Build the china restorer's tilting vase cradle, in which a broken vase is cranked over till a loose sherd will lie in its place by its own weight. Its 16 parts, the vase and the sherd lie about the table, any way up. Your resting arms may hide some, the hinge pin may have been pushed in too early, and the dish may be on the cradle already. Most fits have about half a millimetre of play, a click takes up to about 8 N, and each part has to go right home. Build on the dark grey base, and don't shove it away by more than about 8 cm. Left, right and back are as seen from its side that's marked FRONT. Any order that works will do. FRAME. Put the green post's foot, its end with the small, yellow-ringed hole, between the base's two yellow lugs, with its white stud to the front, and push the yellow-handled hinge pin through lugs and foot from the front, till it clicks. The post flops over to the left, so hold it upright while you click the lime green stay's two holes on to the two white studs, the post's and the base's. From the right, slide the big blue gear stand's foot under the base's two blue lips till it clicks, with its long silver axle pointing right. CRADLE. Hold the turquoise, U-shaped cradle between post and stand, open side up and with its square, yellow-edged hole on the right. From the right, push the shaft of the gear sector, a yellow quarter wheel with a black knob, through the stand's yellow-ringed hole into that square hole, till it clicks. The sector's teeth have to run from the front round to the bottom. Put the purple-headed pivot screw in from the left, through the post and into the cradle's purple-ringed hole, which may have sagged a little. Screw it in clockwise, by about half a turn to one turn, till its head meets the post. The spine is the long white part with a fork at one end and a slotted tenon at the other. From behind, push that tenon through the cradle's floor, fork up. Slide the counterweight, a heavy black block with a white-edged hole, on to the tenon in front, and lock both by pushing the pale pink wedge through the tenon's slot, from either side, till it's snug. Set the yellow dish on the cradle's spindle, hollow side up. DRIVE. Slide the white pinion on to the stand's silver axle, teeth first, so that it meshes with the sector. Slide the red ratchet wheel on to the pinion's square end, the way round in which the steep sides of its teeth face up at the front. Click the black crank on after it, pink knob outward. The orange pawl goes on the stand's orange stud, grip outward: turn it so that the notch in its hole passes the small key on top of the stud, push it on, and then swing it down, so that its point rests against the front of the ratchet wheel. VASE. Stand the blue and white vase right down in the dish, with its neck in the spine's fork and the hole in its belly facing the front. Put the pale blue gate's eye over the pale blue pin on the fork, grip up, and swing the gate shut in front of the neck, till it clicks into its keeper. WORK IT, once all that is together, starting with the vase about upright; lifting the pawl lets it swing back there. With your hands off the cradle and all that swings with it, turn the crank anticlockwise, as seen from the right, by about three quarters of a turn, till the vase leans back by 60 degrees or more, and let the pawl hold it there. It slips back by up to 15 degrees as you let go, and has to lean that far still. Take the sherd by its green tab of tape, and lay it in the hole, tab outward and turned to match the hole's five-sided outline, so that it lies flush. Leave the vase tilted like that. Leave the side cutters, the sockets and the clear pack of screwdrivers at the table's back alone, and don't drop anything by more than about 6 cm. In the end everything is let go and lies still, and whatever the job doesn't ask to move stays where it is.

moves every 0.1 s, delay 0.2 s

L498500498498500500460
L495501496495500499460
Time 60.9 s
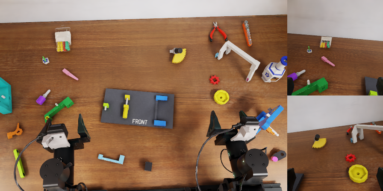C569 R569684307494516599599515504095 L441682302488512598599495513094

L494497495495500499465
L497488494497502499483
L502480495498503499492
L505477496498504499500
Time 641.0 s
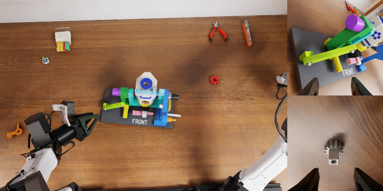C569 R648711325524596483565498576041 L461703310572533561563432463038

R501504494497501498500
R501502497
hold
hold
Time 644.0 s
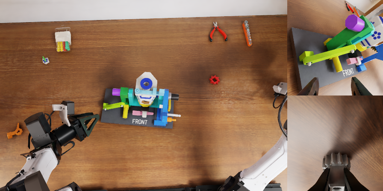C569 R652723321526594479565499576016 L461703310572533561563432463038

hold
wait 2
R495483500501500502490
R489466501501499504490
R477462504502497509490
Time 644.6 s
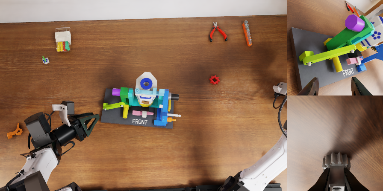C569 R652723321527594479565498576016 L461703310572533561563432463038

R471459515507495510490
R471460520510494509490
R465461522512493511490
R460463522512493512490
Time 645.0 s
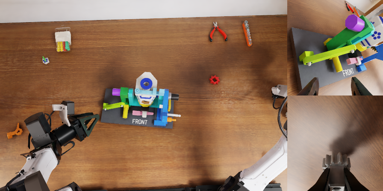C569 R644720316514595473563512577016 L461703310572533561563432463038

R461466520511494512490
R458469518510494513490
R454471516510494515490
R456473514510494514490
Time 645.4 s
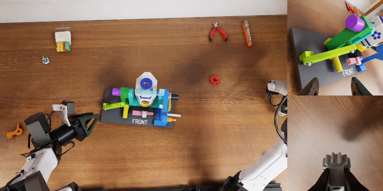C569 R633715318501597477557518580016 L461703310572533561563432463038

R453475512510494515490
R449477508509494517490
R452479507508495516490
R450479507508495517490
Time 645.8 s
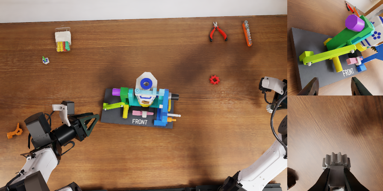C569 R621712320487597481549523584016 L461703310572533561563432463038

R448478506509495518490
R451478505509496517490
R449477505509497518490
R447477504509497519490
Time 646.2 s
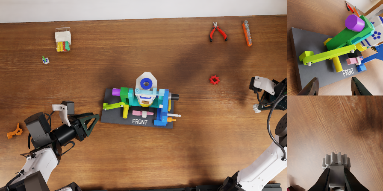C569 R608710319471594483541529587016 L461703310572533561563432463038

R451477504508497518490
R450476503508497518490
R448476501509498519490
R452476501508498518490
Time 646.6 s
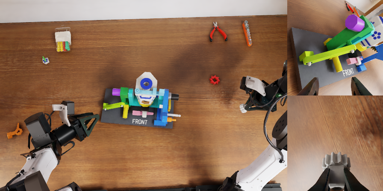C569 R595708319455588485533532589016 L461703310572533561563432463038

R451475500508499519490
R450475499507500521490
R455476498507500519490
R454475498506501520490
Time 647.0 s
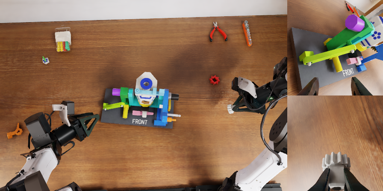C569 R582706317440579486526535590016 L461703310572533561563432463038

R451474496506501521490
R458476497505501518490
R457476495504503520490
R456477492502504522490
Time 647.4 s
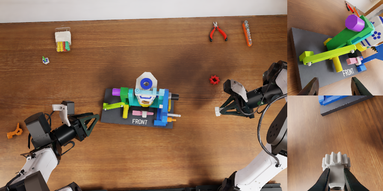C569 R570704313426566486519539590016 L461703310572533561563432463038

R464478495502504518490
R464479495501505518490
R465481495500506517490
R467482494500505516490
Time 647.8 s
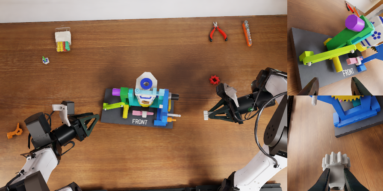C569 R559703309415551487513545588016 L461703310572533561563432463038

R471483499502505512490
R474484503503505509490
R476484504503504507490
R479483504501504506490
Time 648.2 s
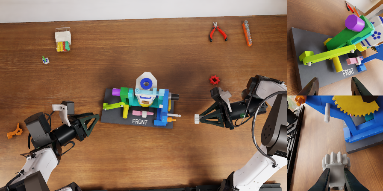C569 R551702306408538488510551586016 L461703310572533561563432463038

R483484504501503506490
R485485504501503505490
R485486503501503504490
R485487502501503504490
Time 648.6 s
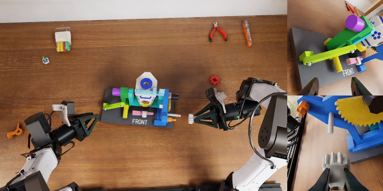C569 R546701305407534490509551585016 L461703310572533561563432463038

R485486502501503504490
R488486503501502504490
R491486503501502503490
R493487504502501502490
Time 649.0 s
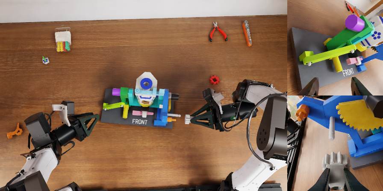C569 R543701305406532491509552585016 L461703310572533561563432463038

R494487503
R494487503502501502490
R494487503502501502490
R495489503
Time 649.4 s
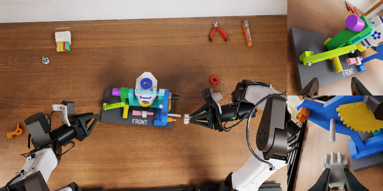C569 R542700305405531491509553584016 L461703310572533561563432463038

R497493503
R499496502
R500498501
R500498501
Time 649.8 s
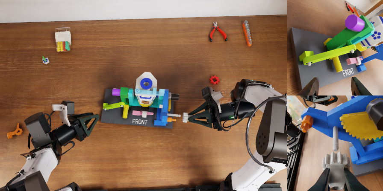C569 R541698305405530492509552585016 L461703310572533561563432463038

hold
hold
hold
hold
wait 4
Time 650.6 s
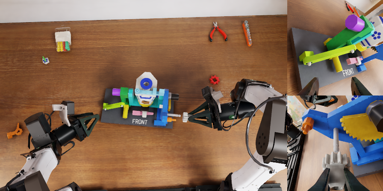C569 R541697306405529492509552585016 L461703310572533561563432463038

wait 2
R499500501501500500490
R498499502502501501490
R497499502
R496499502
R496500501
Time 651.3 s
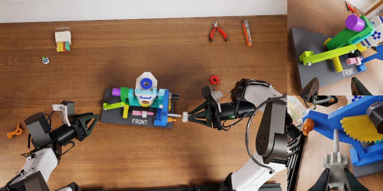C569 R540697306405529493509551586016 L461703310572533561563432463038

R496501500
R497502499
R498502499
R499503498
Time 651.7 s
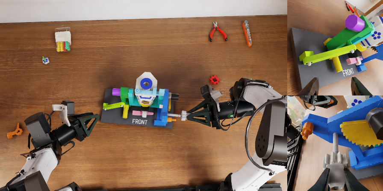C569 R539696307405529493509549586016 L461703310572533561563432463038

R499503498
R499503498
R499503498
R499503497
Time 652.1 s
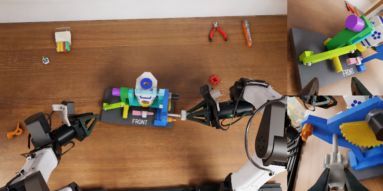C569 R539696307405529493509550586016 L461703310572533561563432463038

R500502497
R500502497
hold
hold
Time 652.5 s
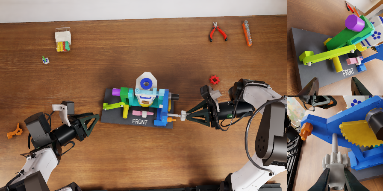C569 R539697307404529494510550586016 L461703310572533561563432463038

hold
hold
R498500501
R496500501
R497500501
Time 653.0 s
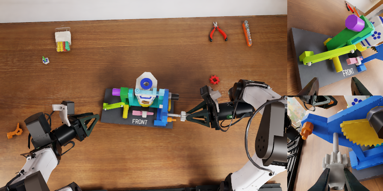C569 R539697306404529494510550586016 L461703310572533561563432463038

R498499500
hold
hold
hold
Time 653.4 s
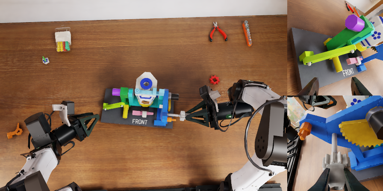C569 R538697307404529494510550586016 L461703310572533561563432463038

hold
hold
hold
R498500500
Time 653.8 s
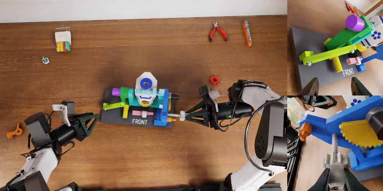C569 R538697307404529494510551586016 L461703310572533561563432463038

R497500500
R497500500
hold
hold
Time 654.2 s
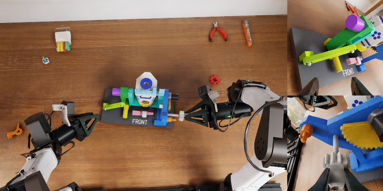C569 R537697307404529494509550586016 L461703310572533561563432463038

hold
hold
R498500500
R495500500
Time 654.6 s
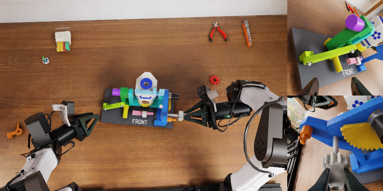C569 R537697307404529493509551586016 L461703310572533561563432463038

R493500500
R493500500
R494501500497501499490
R495501500497501499490
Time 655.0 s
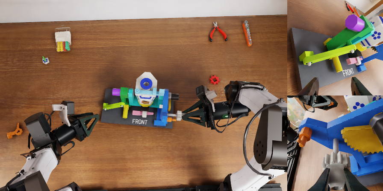C569 R535697307404529494509549587016 L461703310572533561563432463038

R495501500497500499490
R495501500497500499490
R495501500
R495501500
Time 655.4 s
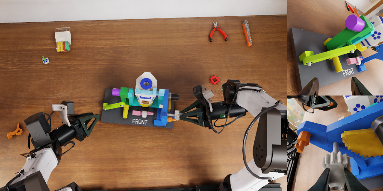C569 R533697307404529494510550586016 L461703310572533561563432463038

R495501500
R495501500
R495501500
R495501500
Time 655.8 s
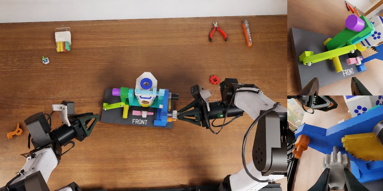C569 R531697307405529494509549586016 L461703310572533561563432463038

R496501500
hold
hold
hold
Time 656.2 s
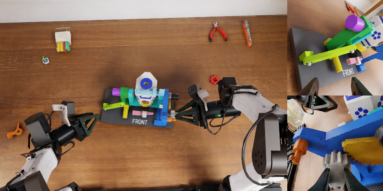C569 R530697307405529494510550586016 L461703310572533561563432463038

hold
hold
hold
hold
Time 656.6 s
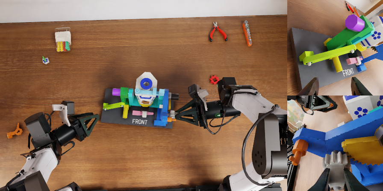C569 R530697307405529494510551585016 L461703310572533561563432463038

R499501500
R497501499499500501490
R497501499
hold
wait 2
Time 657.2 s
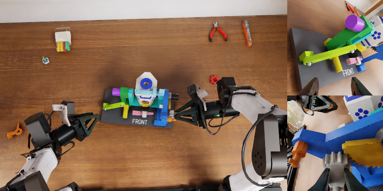C569 R529697307404528494510551586016 L461703310572533561563432463038

R498501499
R496501500
R497501500
hold
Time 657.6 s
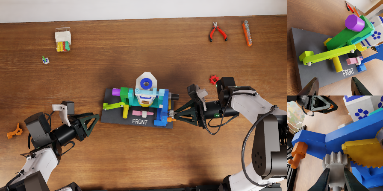C569 R529697307404528494510551585016 L461703310572533561563432463038

hold
hold
hold
R498501500
